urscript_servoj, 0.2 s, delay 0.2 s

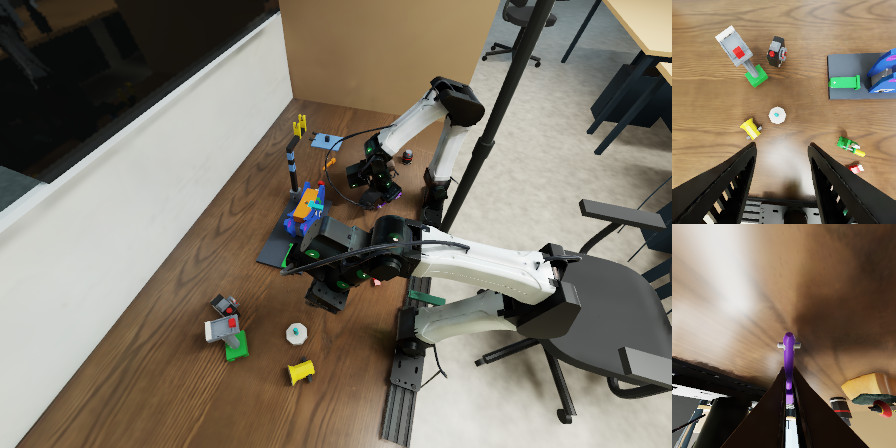R joints 22 90 43 -62 9 -30, 154 -217 31, -24 -28 -93, 80 -60 -2, 7. L joints 5 57 62 -65 0 6, 236 273 227, 51 5 -86, 0 -100 -6, 52. Camera 117 508 782, 19 -59 -79, -95 -31 0
servoj([0.3836, 1.5663, 0.7542, -1.0836, 0.1634, -0.5177]) # right
rq_move(236) # right
servoj([0.0868, 0.9885, 1.0893, -1.1374, 0.0082, 0.1080]) # left
rq_move(116) # left

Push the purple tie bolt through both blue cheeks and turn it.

servoj([0.3799, 1.5011, 0.8343, -1.1794, 0.1604, -0.5228]) # right
rq_move(255) # right
rq_move(115) # left
